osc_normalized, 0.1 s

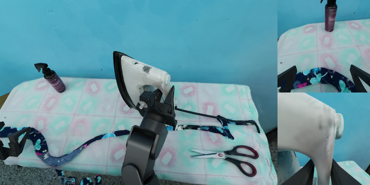R 496 -191 166, 94 -34 5, -34 -91 21, 26. L 386 291 80, 86 -11 -51, -12 -99 0, 99. Camera 239 -159 560, 52 10 -85, 8 -99 -7

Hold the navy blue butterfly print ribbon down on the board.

[0.026, -0.070, -0.057, 0.103, -0.004, -0.028, 1.00, 0.000, 0.000, 0.000, 0.000, 0.000, 0.000, -0.99]
